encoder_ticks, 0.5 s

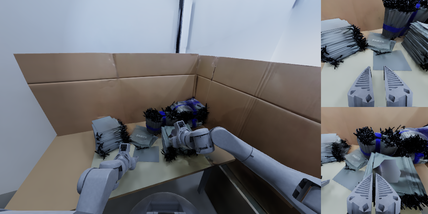R joints -53 -40 -38 -124 79 -51 -52, 409 -43 145, 67 26 -70, 36 -93 0, 8. L joints 95 -3 3 -137 2 69 3, 324 210 68, 68 1 -73, 2 -100 0, 49. Base. Camera -115 26 705, 86 1 -51, 1 -100 0
1450,1591,1610,635,2950,1465,1457,8,3126,2019,2086,489,2065,2835,2086,49,0,0,2048

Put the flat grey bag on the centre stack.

1439,1621,1622,648,2933,1439,1460,0,3126,2019,2086,489,2065,2835,2086,50,0,0,2048
